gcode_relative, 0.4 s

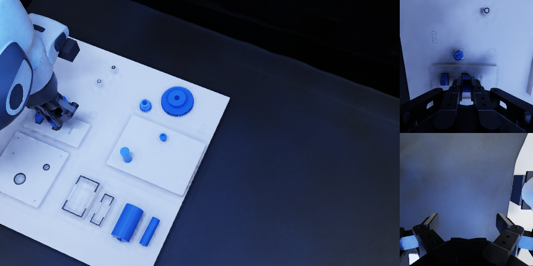R 322 -254 298, -3 0 -100, -100 0 3, 85. L 437 348 52, 0 1 -100, -7 -100 -1, 12. Camera 196 -13 787, 37 13 -92, 33 -94 0

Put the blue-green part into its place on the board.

T2 G91 G1 X-0.5 Y0.5 Z-0.1 A0.0 B0.0 C0.0 S0.0
